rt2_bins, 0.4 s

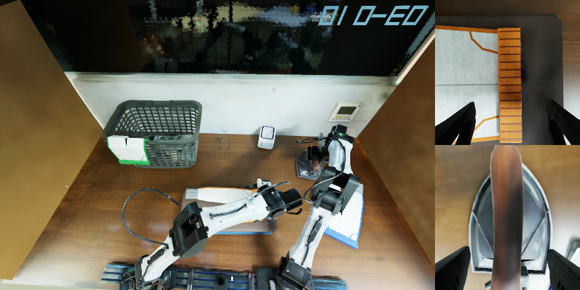R 490 -499 94, 34 -5 -94, -21 -98 -2, 76. L 239 -176 120, 44 0 -90, -1 -100 0, 67. Camera -63 -19 862, 65 2 -76, 1 -100 -2

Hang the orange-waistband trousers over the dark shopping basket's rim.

0 126 130 137 128 128 129 71 131 125 119 128 129 129 93
